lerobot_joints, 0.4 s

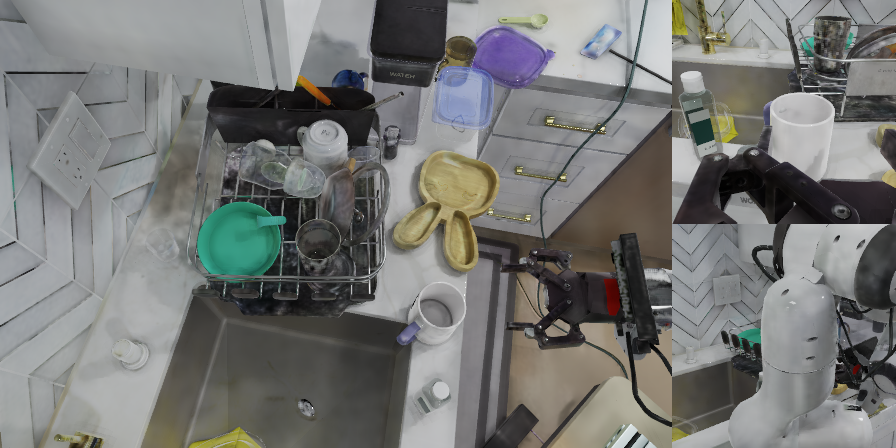R joints -4 -19 -44 -160 75 110 35, 402 -77 123, 69 69 -21, 71 -71 0, 87. Camera 400 266 814, 34 -30 -89, -65 -76 1
{"j1.pos": -3.6, "j2.pos": -19.0, "j3.pos": -44.2, "j4.pos": -160.1, "j5.pos": 75.2, "j6.pos": 109.6, "j7.pos": 35.4, "grip.pos": 100}

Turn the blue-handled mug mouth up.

{"done": true}
